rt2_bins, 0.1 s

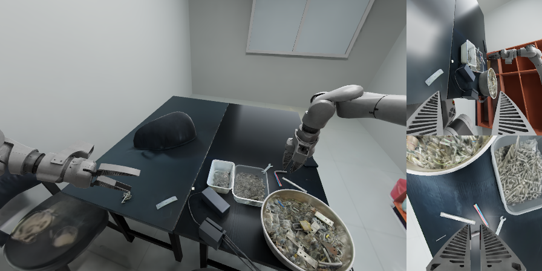R 574 -372 98, 10 -2 -99, 50 86 3, 20. L 407 262 218, 13 -87 -48, -17 -50 85, 119. Base. Camera 51 23 669, 81 0 -59, 0 -100 0

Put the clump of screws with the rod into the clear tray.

0 110 121 137 129 135 138 209 128 128 128 128 128 128 2 128 128 128
